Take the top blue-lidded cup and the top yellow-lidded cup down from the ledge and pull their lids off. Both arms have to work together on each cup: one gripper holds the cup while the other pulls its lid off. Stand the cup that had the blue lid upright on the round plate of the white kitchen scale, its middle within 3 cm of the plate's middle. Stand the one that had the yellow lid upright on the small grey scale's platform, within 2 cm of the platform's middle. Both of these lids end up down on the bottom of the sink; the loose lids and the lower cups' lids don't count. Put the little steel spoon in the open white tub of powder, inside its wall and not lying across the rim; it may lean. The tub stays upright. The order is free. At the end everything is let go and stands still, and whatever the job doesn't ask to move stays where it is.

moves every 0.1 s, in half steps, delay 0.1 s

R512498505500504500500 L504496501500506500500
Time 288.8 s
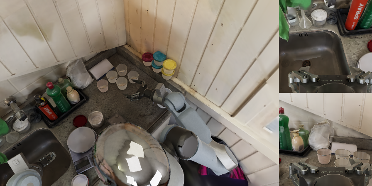C556 R476716406417527549550500586103e593726303 L382721306468582547580498560104e392642181

R525496508502510501500 L507492501500510500500
R548492514502520501494e519476456 L515484504498518499500
R566488518502526504494e523466444 L519480505497526500500e511506483
R551492511502518501495 L511480506500520500500
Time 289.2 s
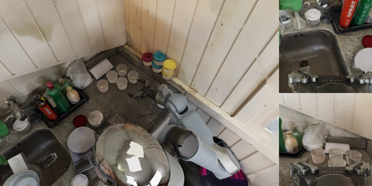C556 R482715409422525557559500581101e593725298 L385720306473583549586498550104e393643180

R552494512502520501492 L510484503498518499500
R564486517503524503494 L516482503497524500500e528436497
R567488516503526503495e515466450 L515478504499524502500e540402502
R566488518503526503494e523456459 L507476498497522503494
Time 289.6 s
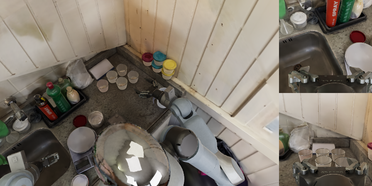C556 R496713413433522571573501569092e594721286 L390716307483584552594499533104e398635179

R568492515503526500495 L513478503497526500494
R567490516503524503500 L512480502497524500495e535428514
R567488516503524503500e505474465 L510482500497524500500
R570490519504528501500e513466469 L514480501499526502500
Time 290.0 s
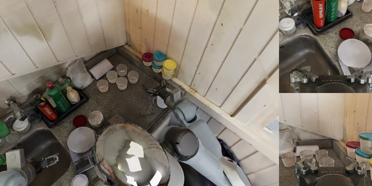C556 R510711417446520582584501555088e595716278 L394712308494585553599499514098e404621181

R564494514503524500500 L514480501499522502500e523458513
R564496514503524503500 L514480501497524500500e523454519
R570494519504528501500e501484480 L513480503496526502500
R566492518504526501500e510478490 L512480505499522502500
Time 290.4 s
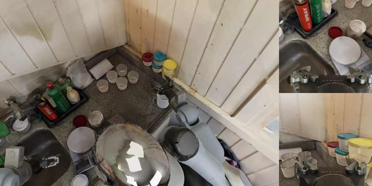C556 R522710420461517590592500540088e595713274 L398708308502586552600499497098e408614183

R531498507502512501500 L507488504500512500500e522462521
R526498506502510501500 L506490502500512500494e531448528
R535498508502512501500e513482500 L506490499497514503494
R535496508502514501500e517476504 L504490501499512502500
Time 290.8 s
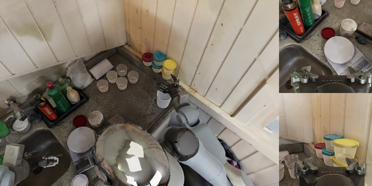C556 R532709423472515595596501528088e596711272 L401706309508586550599500484094e412606188

R528502507500510500500 L505490504500510500500e524460528
R521500507500508500500 L505492504500508500500e533450535
R519500505500508500500 L500494500499506502500
R517498504500506500500e519476508 L500496500499506502500
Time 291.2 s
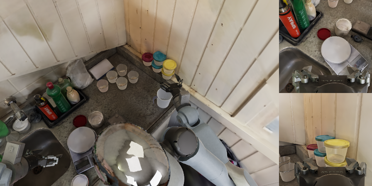C556 R536709424478515597598501522088e598708273 L402704309511586549598500478093e416600192

R513498503e525468510 L500496500e527466527
R509502502501502498500 L503496503500504500500e534460534
R513500503501506498500 L498498499
R513502503e512484507 L500496500500504500500
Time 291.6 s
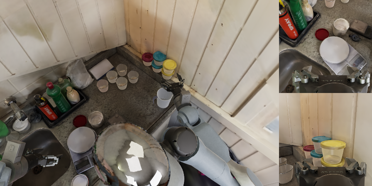C556 R539709424481514597598500519088e601705274 L403703309512587549597500475093e420596196

R510500503500504500500e516478508 L502496501
R504502501 Le517480520
Le517480520
L497502497
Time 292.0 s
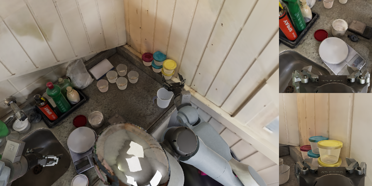C556 R540708425483514598599500517088e602703275 L403703310513587548596500473093e421594198

hold
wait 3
R501500506 L498498499
R500500513
R498502527497500500500
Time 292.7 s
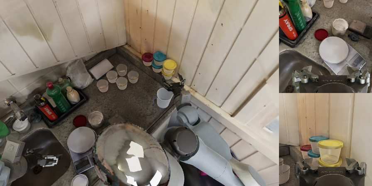C556 R540709425483514597598500517088e603703276 L403703309513586548596500473093e422593198

R498504537e514512553 Le508490512
R499500546496500499500e513516563 Le510488513
R498504550494500498500
R498498550496502499500
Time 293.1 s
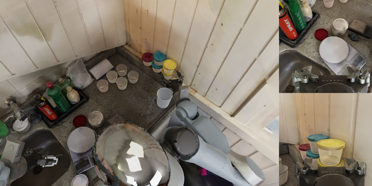C556 R538710434482518597598500518088e605706287 L403703309513587548596500473093e423592200

R499502546
R499498533497500500500
R501502521
R503498513500502500460
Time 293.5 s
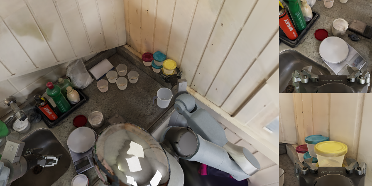C556 R538710440482521596598500518088e606709296 L403703309513587548596500473093e424592200

R503498505500502500460
R502500501500500500460
R502500501500500500460
R502500501500500500460
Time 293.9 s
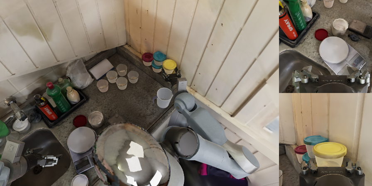C556 R538710441483521596599500517067e606709297 L403703309513587548596500473093e424592200

R502500501500500500460
R500494500
R498490499
R486482489500492500490 Le505494509
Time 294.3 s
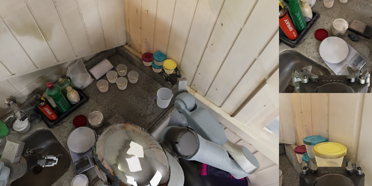C556 R538710441483521596599500517067e606708296 L403703309513587548596500473093e424592200

R475476480502486501490 Le505494509
R458484466502478501490
R443494459500474500490e515466476
R459496471501482498490e511472486
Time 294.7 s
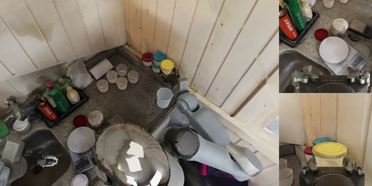C556 R530707435470521593595501531067e607705294 L403703309513587548596500473093e424591201

R454500475501484498490 L508502506
R439502470500480500490 L514502511
R429506467500476500490 L518502512
R430506468500478500490 L529504519
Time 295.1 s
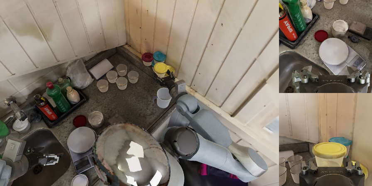C556 R520708430458520588590500543067e609702294 L405703311513586549596500474093e425590202

R427508469500478500490 L535506526
R426506467500478500490 L541508529
R455506479500486500490 L526506516
R454504477500486500490 L530506517
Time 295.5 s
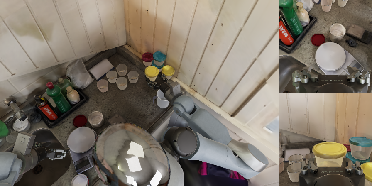C556 R508709425447521582584500554067e610700297 L411703316513586549596500474093e425589207

R440506472500482500490e501506521 L540506530
R427508466500478500490e500508528 L550508536
R454502480500486500490 L532508518
R459502471500486500490 L533508520
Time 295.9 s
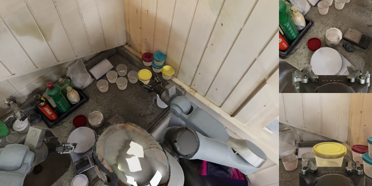C556 R497711420438521576577500563067e611700301 L418703322513586549596500474093e426586212

R450504456502480501490 L544506534
R444506449500478500490 L552508538
R453508443500480500490 L550508536
R457506433500478500490 L550508536
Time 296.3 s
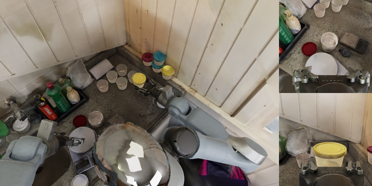C556 R489712412430521568570500572067e612699302 L425704329513586549597500474093e427585219

R462510430499478502490 L552508538
R465508429499478502490 L551506539
R468510429498478499490 L549504541e487502541
R468508429500478500490 L547504541e478506539
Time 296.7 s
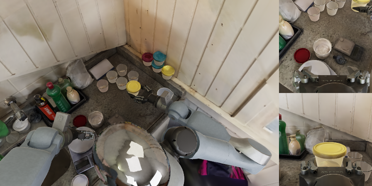C556 R481714397419521555556500583067e613695300 L436705337512587548597501474093e429583228

R477504455500486500490e500496490 L532504524
R477506455500486500490e499498494 L532504524
R470504442500482500490 L540504533
R465508429499478502490 L549504541e480510546
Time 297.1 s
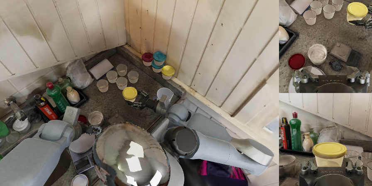C556 R476715387413521545546500589067e614692299 L444706343513587548597500474093e427583234

R476504454499486502490 L530504527e461516525
R472510459500486500490 L534504525
R461514447500480500490 L540504533
R456516440499476502490 L546504538e485512547
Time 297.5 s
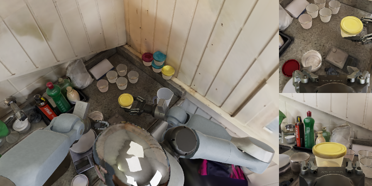C556 R469717377408521534535500594067e614691302 L451706349513587548596500474093e424585241

R474510466500486500490 L528502526e463520526
R476510475500490500490 L526502519
R473512473500488500490 L526502519
R473512473500488500490 L526502519e479516529
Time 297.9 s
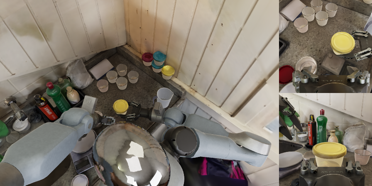C556 R465720371406521526527500596067e615691307 L456706354513587548596500474093e422587246

R478510479500490500490 L522502518e465522523
R481508482500492500490e494514516 L520502514
R486506486500494500490e494514511 L515502510
R489504488499496502490 L511502509e479516516
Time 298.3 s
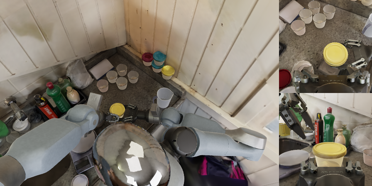C556 R461722367404521520520500598067e614693312 L459706357513586549596500474093e418589250

R489504491502496501490 L511502509e472520515
R491504492502496501490 L512502507
R492504494500496500490 L511502506
R494504492 L511502506
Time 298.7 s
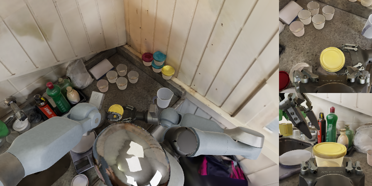C556 R459723365404521517518500598067e613694314 L461707358513586549596500474093e415592253

R492502491500496500490 L511502506e480518515
R492500494 L509502505e471522513
R495500496 L506502502
hold
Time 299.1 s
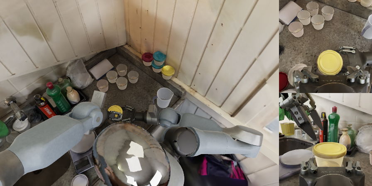C556 R458723364403521516516500599067e613695316 L462707359513587548596500473093e413594255

hold
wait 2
L503506503500502500500
L505512507
L507528514
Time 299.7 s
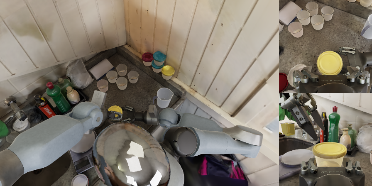C556 R458723364403521516516500599067e613695316 L463708360513586548596500473093e411596257

L508538519e479532545
L505546519e471542548
L511544522
L510532516
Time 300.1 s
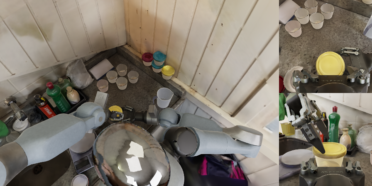C556 R458723364403521516516500599067e613695316 L464715363513586548596500473093e408600263

L504520511e478530523
L499510504499500502460e477526512
L503504500498500499460
L502500501500500500460
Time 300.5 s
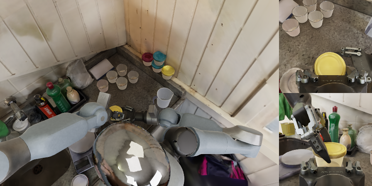C556 R458723364403521516516500599067e613695316 L465718365513587548596500472081e406605267

L502500501500500500460
L502500501500500500460
L500500503500500500460
L500494503
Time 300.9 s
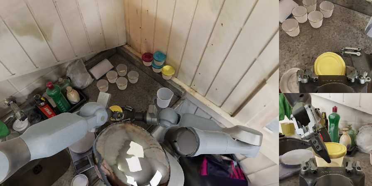C556 R458723364403521516516500599067e613695316 L465718365513587548596500472081e406605267

L500490500
L500474500
L502458501e488498480
R503504503 L502454504e488500480
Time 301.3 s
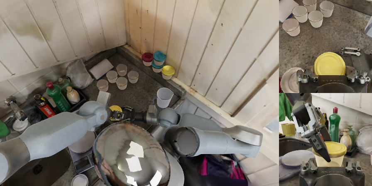C556 R457723363403521516516500599067e613695316 L464714365513587547596501472081e406604266

L500464503
L500482500
L502490501
hold
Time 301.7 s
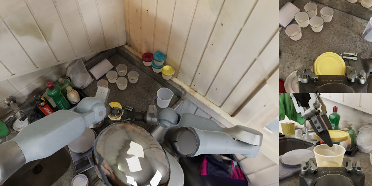C556 R458723364403521516516500599067e613695316 L464710365513587548596501473081e404603263

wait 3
R497512500 L489502491
R497522500 L479502485498498499490
R496540502 L457506470497494500490
R496550502 L445510460497492500490
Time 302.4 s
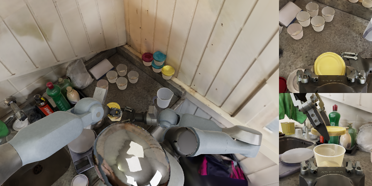C556 R457727364403521516516500599067e613696317 L460709363513587548597500474081e402604259

R497538503 L457510467499494502490
R499526502 L458510466497494500490
R497518500 L448508460497494500490e497486451
R499520502 L442510460497494500490e504482449
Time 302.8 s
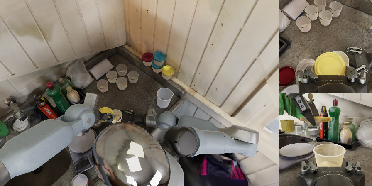C556 R457733364403521516516500599067e612698318 L450711356511588547598499479081e399604251

R499512502 L445510460497494503490
R499508502 L441510459496492502490
R497506500 L442510457497492500490
R497504500500500500537 L442508457497492500490e509486448
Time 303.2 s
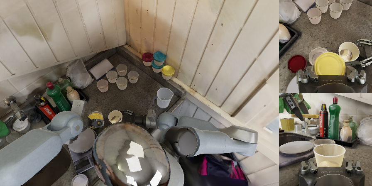C556 R457736364403521516516500599067e611698318 L438712349507588547599501484081e398602240

R500500500500500500537 L442510454496492499490e519478448
R500498500500500500533 L441508459497492500490
R500490500500500500515 L441510459497492500490
R500482500 L443510456497494500490e513490453
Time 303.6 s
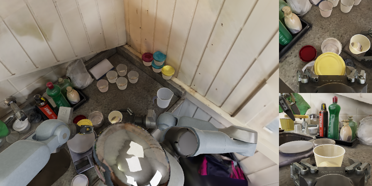C556 R457735364404521516516500599103e611698318 L427713340505589545599500489081e399601230

R500478497 L443508459497492500490e526480459
R501464498 L439508457496492502490
R504450501 L439508457497492500490
R503444503502500501500 L443508459498492499490e519490464
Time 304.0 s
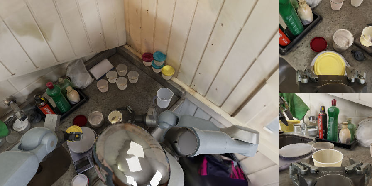C556 R458730365404521516517501599103e612697317 L416714333503590544600501493081e401600222

R511448515502506501500e504494473 L443510459497492500490e530480473
R517450527502512501500 L438510456496492502490
R519454531502514501500 L442510460497492500490
R527464540502518501500 L442512463497490500490e520486485
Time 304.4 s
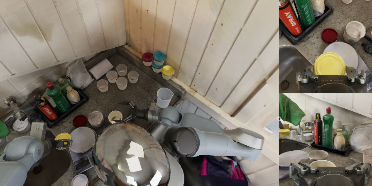C556 R460721369405521522522500598103e613695312 L405716325500591542600501498081e404599215

R536474551500524503500 L442518460496490499490e530476499
R534482546500524503500 L444518464496492502490
R535486542502524504494 L451532468497492500490
R541488544502528504494 L457546470496490499490e506486531
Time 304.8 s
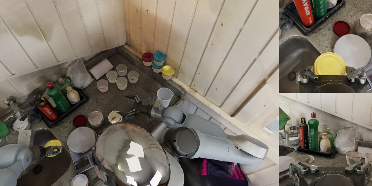C556 R468716380410518539539500592102e613696302 L393720317497592540600501504081e406597214

R538490539502524504495 L465548471494490498490e513478547
R535490536503522505495 L466552472492492501490
R538490542505526507500 L466562475493490499490
R537492541503526505500 L469564475493490499490
